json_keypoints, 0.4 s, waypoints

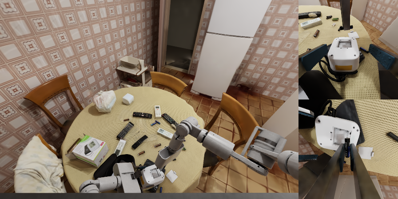R 347 -72 98, -14 24 -96, 58 -76 -27, 9. L 304 11 101, 32 -72 -62, -91 -40 0, 94. Base. Camera 56 -1 879, 75 0 -66, 0 -100 0
{"right": {"points": [364.2, -100.1, 213.0, 338.8, -60.3, 101.7, 356.0, -82.8, 93.6]}, "left": {"points": [265.5, 97.5, 175.2, 251.4, -11.8, 101.1, 355.7, 34.2, 101.0]}, "base": [0.0, 0.0, 0.000]}

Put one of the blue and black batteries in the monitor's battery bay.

{"right": {"points": [364.5, -96.9, 209.1, 341.6, -56.0, 98.1, 353.5, -74.2, 91.2]}, "left": {"points": [265.5, 97.7, 175.4, 261.8, -7.1, 101.4, 345.3, 29.8, 101.2]}}
